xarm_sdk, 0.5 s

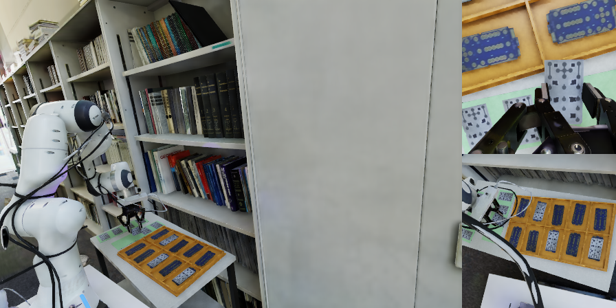R 403 217 32, -10 -19 -98, -92 40 1, 42. Camera -245 -837 643, 81 53 -25, 52 -84 -12
arm.set_servo_cartesian([403.4, 217.2, 32.1, 179.2, -12.0, -113.5])
arm.set_gripper_position(412)

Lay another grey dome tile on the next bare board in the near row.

arm.set_servo_cartesian([381.8, 130.7, 36.0, 179.9, -12.1, -133.5])
arm.set_gripper_position(292)
